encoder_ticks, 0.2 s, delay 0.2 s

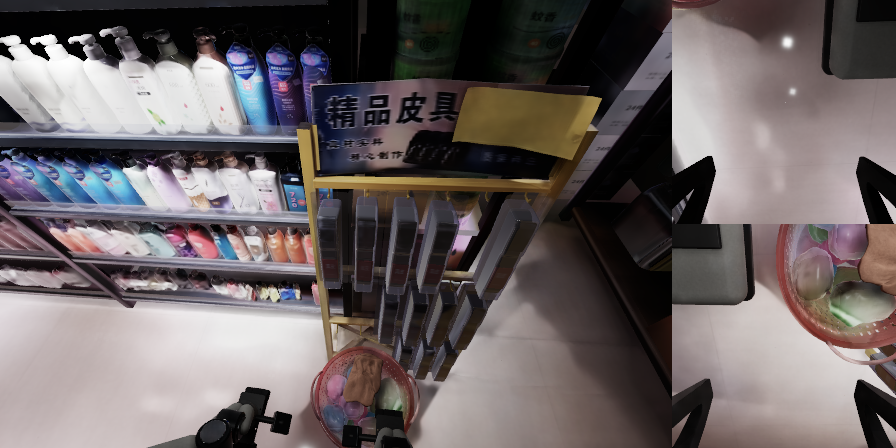R joints -55 72 -75 -142 -6 59 -58, 341 -171 558, -1 1 -100, 100 1 -1, 89. L joints -54 72 -74 -142 -7 57 -58, 349 172 559, 0 -1 -100, -100 3 0, 90. Torso joints 280. Base. Camera 269 -92 1511, 63 11 -77, 13 -99 -4
1423,2870,1190,428,1981,2719,1392,89,1429,2871,1203,435,1971,2699,1386,90,280,0,0,2048

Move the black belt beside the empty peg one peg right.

1451,2832,1290,435,2047,2717,1462,89,1429,2871,1203,435,1971,2699,1386,90,280,0,0,2048
